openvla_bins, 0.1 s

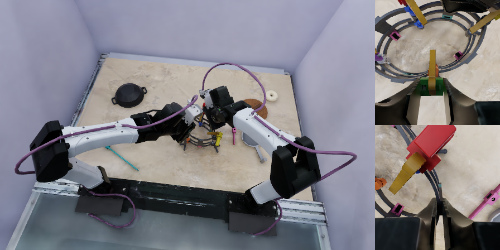R 106 -3 866, -24 3 97, 89 -40 23, 8. L -8 28 810, 57 -3 82, 59 71 -38, 31. Camera 864, 2 -47 -88

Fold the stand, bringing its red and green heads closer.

127 128 128 128 130 132 0 126 129 127 128 126 126 0
